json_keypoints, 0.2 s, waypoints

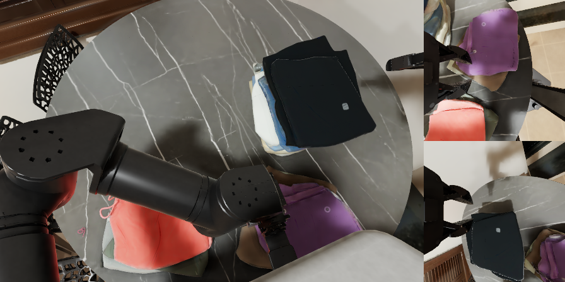R 548 -438 310, 48 8 -87, -3 100 8, 45. L 266 -70 109, 1 -10 -99, -16 98 -10, 46. Camera 164 62 844, 41 -5 -91, -12 -99 0
{"right": {"points": [490.0, -448.2, 414.1, 549.1, -470.7, 307.1, 547.1, -406.0, 312.0]}, "left": {"points": [264.8, -58.4, 228.8, 260.3, -37.9, 106.1, 271.0, -103.1, 112.7]}}

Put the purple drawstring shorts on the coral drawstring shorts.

{"right": {"points": [490.2, -448.4, 414.1, 549.2, -471.4, 307.0, 547.2, -405.8, 312.0]}, "left": {"points": [266.1, -57.9, 223.9, 262.0, -37.4, 101.2, 272.5, -102.2, 107.8]}}
